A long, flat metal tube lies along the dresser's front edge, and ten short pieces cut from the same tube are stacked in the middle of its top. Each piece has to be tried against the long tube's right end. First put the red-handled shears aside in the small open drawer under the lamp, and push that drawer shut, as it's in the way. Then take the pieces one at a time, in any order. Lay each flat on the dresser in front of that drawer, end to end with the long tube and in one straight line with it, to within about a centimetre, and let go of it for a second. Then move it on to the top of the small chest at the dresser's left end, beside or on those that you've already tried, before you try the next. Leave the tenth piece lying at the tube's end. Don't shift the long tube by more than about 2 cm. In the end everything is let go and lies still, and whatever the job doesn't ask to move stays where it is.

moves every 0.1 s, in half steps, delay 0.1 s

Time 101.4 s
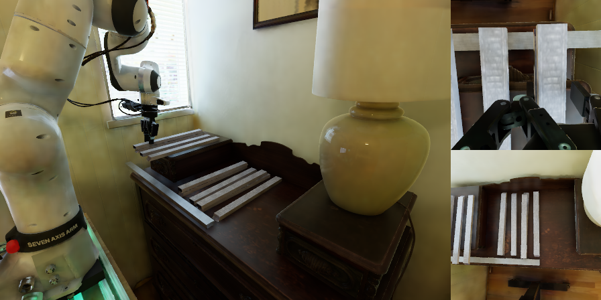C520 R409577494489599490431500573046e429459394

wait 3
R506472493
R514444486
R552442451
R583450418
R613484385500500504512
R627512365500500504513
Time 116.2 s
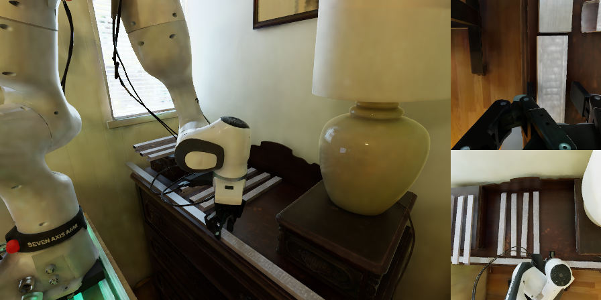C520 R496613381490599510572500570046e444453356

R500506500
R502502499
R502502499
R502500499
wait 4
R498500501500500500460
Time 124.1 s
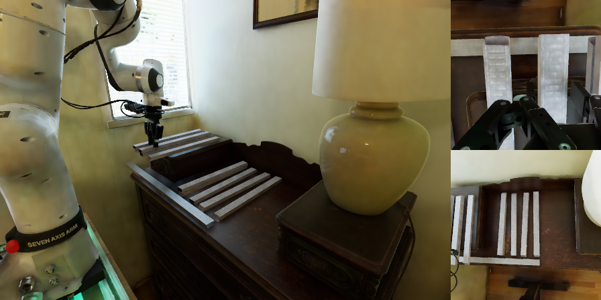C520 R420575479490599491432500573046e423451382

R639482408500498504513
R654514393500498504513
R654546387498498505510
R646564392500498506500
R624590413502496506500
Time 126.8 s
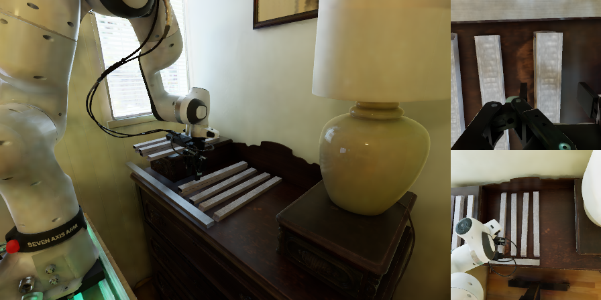C520 R466602451487599489432500573059e442457378

R496552500
R496538501
R497522503
R500508504
R501502504
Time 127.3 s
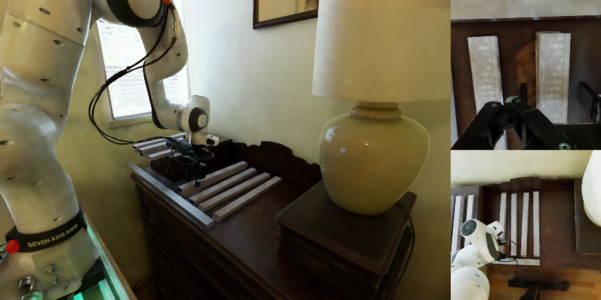C520 R465609450487598489432499573059e445460380

R501500502500502500460
R500502500500502500460
R500502500500500500460
R500502500500500500460
R500502500500500500462
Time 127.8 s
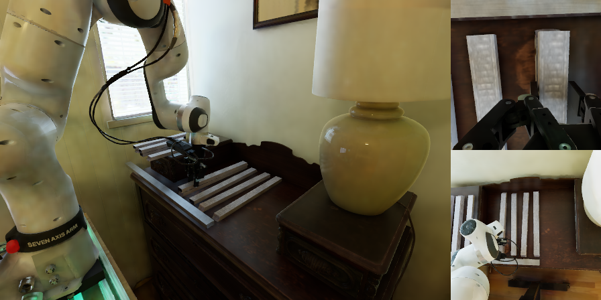C520 R465609450487599489432500574035e445461380

R500500500500500500469
R500500500500500500469
R500500500500500500469
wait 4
R496472495
R492442490500502500490
R484422474500526500490
R476406451500546500490
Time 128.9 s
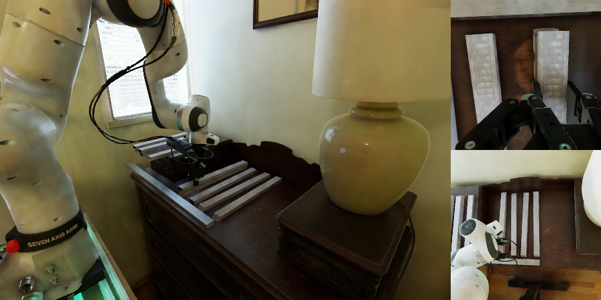C520 R465607451487599490434499575032e444459380

R470422426497566499490
R468444409495576498490
R465466406494582496490
R467478412496586495490
R469484416498588494490
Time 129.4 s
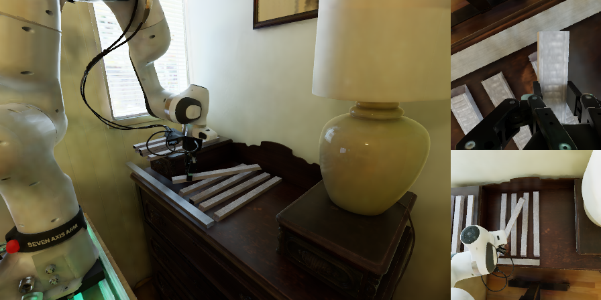C520 R461598443482598496471498596032e433451373

R472484419498588494490
R474484424498588494490
R476484430498588494490
R480484439497588493490
R482484445495588493490
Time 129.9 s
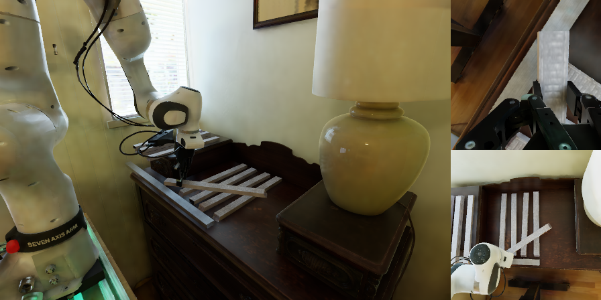C520 R456598433482598506527499596032e422446369

R511486426496584495490
R540488406496580495490
R578490377498558494490
R607492358499538496490
R621492348499520498490
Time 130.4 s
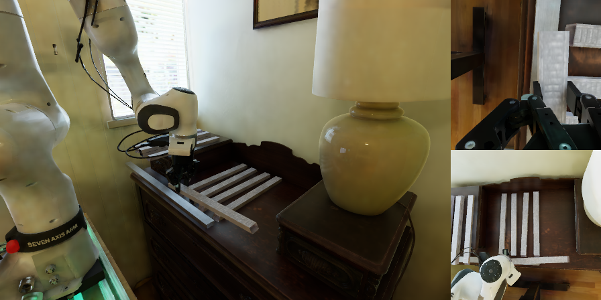C520 R461598420488599511569500573032e415444366

R624494347499508498490
R621496350
R618498358499494503490
R614508370500492506490
R611518380503492507490
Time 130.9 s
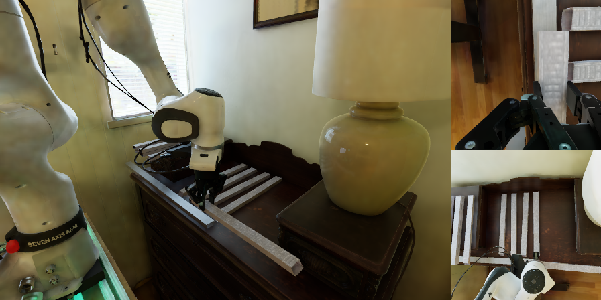C520 R485597392493599511574498567032e421445360

R587548412503492507490
R561574441503492507490
R533578475503492507490
R518574497502492506490
R510550503503494503490
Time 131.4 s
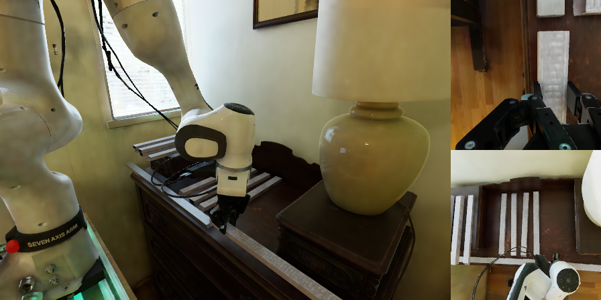C520 R499606377491599511574499568032e437449355

R507526502503494501490
R504508500
R503498497
R503494497
R500494496
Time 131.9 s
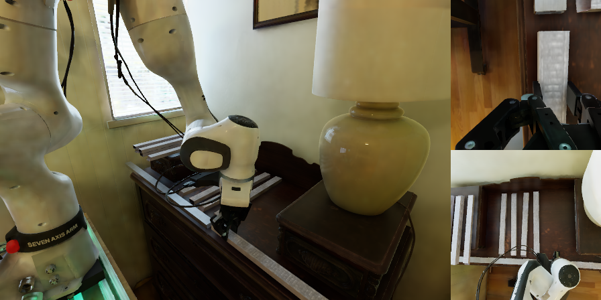C520 R500611378490599511573500568032e443453354

R500496496
R498496494
R499496496
R497496497
R497496499
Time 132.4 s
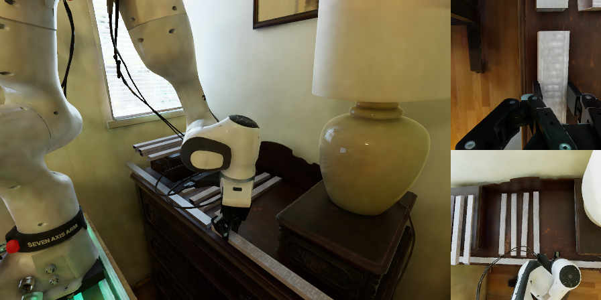C520 R501611377490599511572499570032e443453354

R496496501
R496496501
R495496504
R496496501
R496496501
R496498500
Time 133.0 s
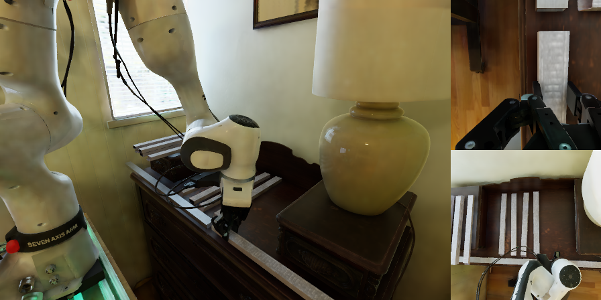C520 R501611378490599512572499570032e443453354

hold
hold
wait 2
R490506508
R484510514498502501490
R482514520
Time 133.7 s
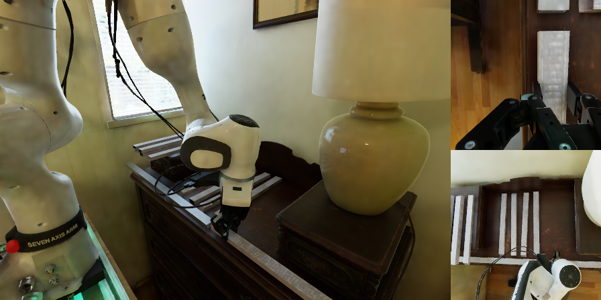C520 R500611378489599512571499570032e443453354

R482516521497504497490
R490514519
R497512514498504494490
R503510509
R507508506
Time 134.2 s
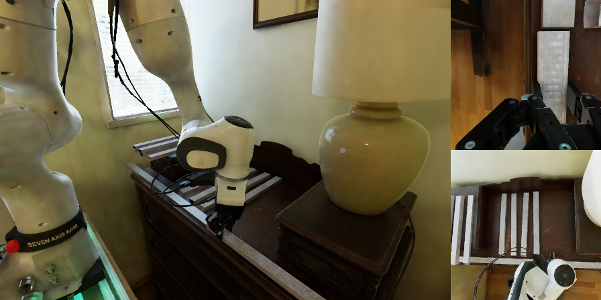C520 R496612380488599511571501570032e443452355

R507506506
R507508506
R504508505499502496515
R503508503499500498515
R503506501500500500515
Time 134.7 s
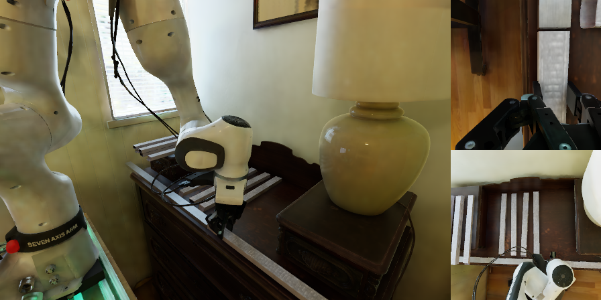C520 R497612381491599511572499569033e443453356

R503506497500500500514
R503506497499500503506
R501506497
R503504501
R503502503
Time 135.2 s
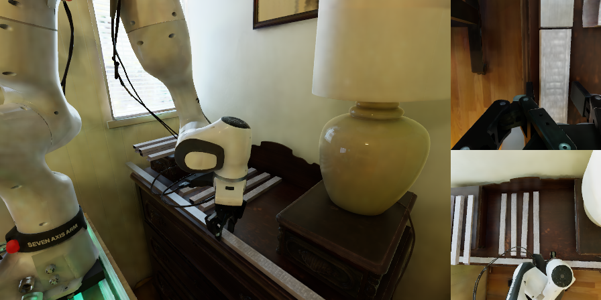C520 R497613380491599510572500569047e443453356

R503500503
hold
hold
hold
hold
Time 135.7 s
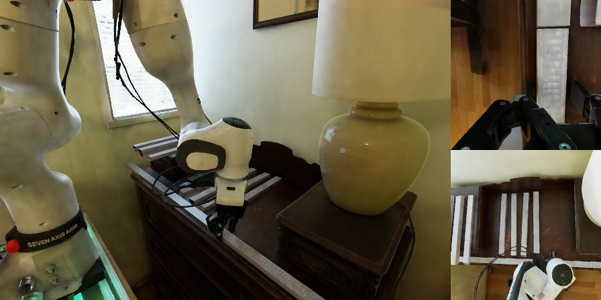C520 R497613381491599510572500569047e444453356

R497502499
hold
R498504501
hold
hold
hold
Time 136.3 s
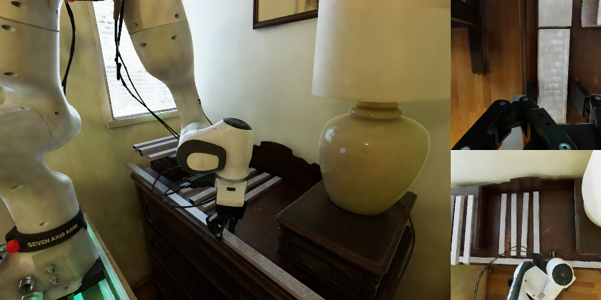C520 R497613381490599510572500569047e444453356

hold
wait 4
R500500500500500500460
R500500500500500500460
R500500500500500500460
R500500500500500500466
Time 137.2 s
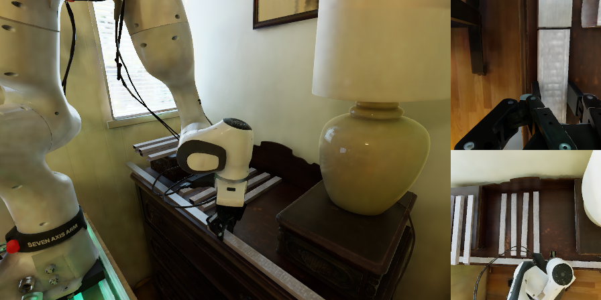C520 R497613381490599510572500569034e445453356

R499500498500500500469
R499500498500500500469
R499500498500500500469
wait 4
R500472494
R500444489
R485396499
R472354510
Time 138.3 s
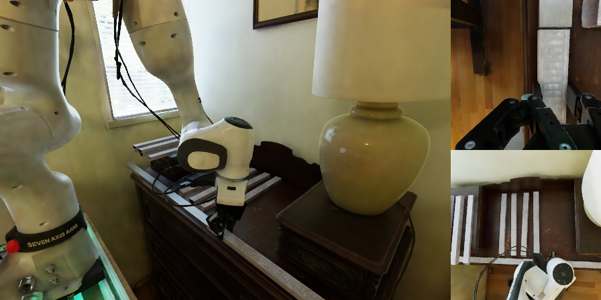C520 R497612380489599510572501569032e441452356

R440338544
R407340571502500493490
R381356593502494493490
R369372600499490492490
R371392606499480492490
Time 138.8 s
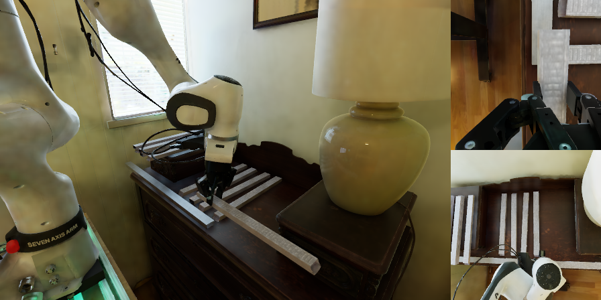C520 R487587392487599511571502571032e415444358

R376406608499470492490
R382426614502452493490
R391442620502440493490
R402462622502428495490
R412472625504420499490
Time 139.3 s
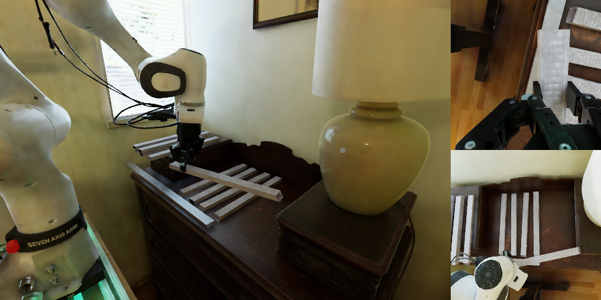C520 R465573415487599505549502587032e391443357

R421480626504414500490
R425484626505412502490
R429490629503410503490
R427492632501410504490
R426494634502410506490
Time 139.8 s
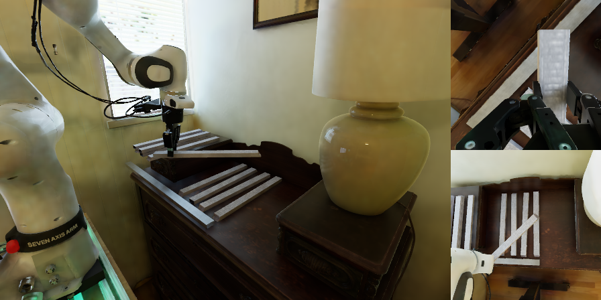C520 R449569437489599499499501600032e392443359

R426492639502410506490
R427496636503412507490
R427498632503416507490
R439522612502430510490
R449544594502442510490
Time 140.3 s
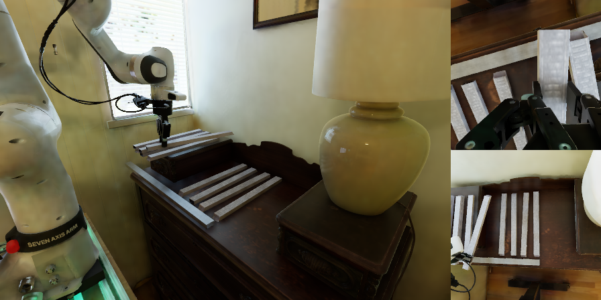C520 R436568459492599492448503586032e404444367

R467556566502460510490
R477558547503474509490
R486538537505484509490
R490518529507490506490
R493502526508494504490
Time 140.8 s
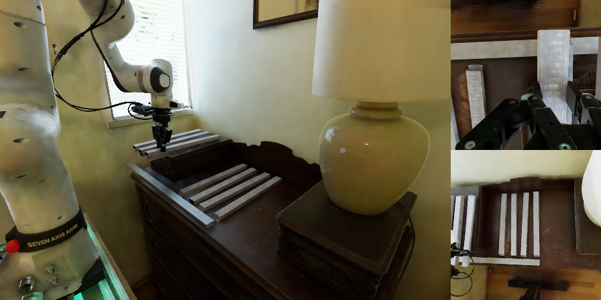C520 R432577466490599488433503574032e418447376

R493496522507494502490
R494496519507496502490
R494496519506496500490
R494496517506496500490
R493498511504496500490
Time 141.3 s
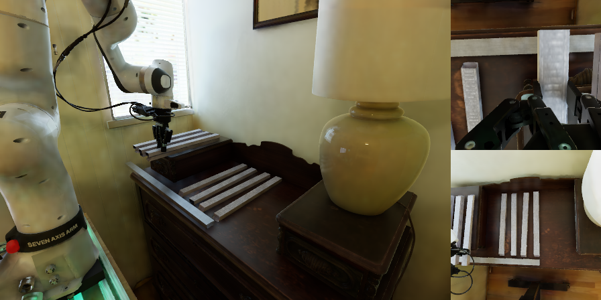C520 R432577468490599489432501573032e419448377

R496500506
hold
hold
hold
hold
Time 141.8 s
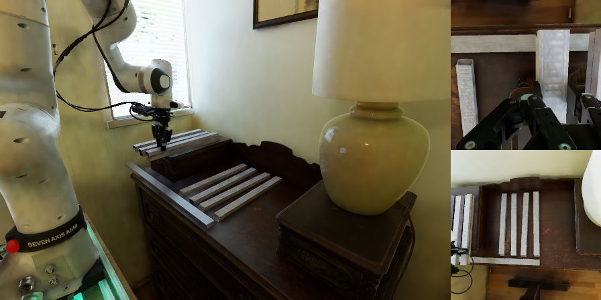C520 R431577469490599491431500572032e419448377

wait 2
R500502500
R498506501
R498504501501500502515
R500504500501500502515
R500502500500500500515
R499502498498500501513
R499502498498500501506
